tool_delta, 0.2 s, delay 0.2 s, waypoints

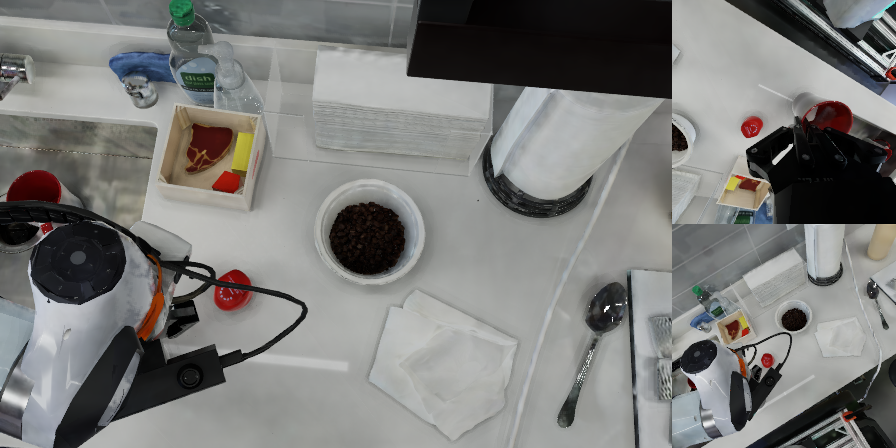R -224 825 95, -9 99 -7, -94 -10 -33, 7. Camera 948, 0 96 29, 100 0 0

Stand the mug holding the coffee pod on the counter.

R526457483504495502493
